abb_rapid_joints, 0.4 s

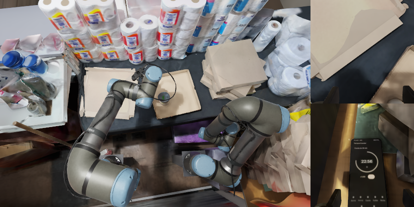R joints -113 -134 -151 36 63 51, 239 -663 82, 10 -57 -82, -98 -17 0, 87. L joints -109 -95 -105 -67 103 -67, 464 41 373, 14 21 -97, 74 -67 -4, 88. Camera 78 3 1381, 28 -3 -96, -5 -100 2
T_ROB_R: MoveAbsJ [-113.4,-134.0,-150.9,35.6,63.1,51.0], vmax, fine, tool0;
T_ROB_R: g_MoveTo 87.3;
T_ROB_L: MoveAbsJ [-109.1,-94.8,-105.3,-67.4,102.8,-66.6], vmax, fine, tool0;
T_ROB_L: g_MoveTo 87.6;

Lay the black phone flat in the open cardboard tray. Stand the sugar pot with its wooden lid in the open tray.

T_ROB_R: g_MoveTo 87.2;
T_ROB_L: MoveAbsJ [-90.9,-87.9,-103.1,-74.9,97.7,-37.7], vmax, fine, tool0;
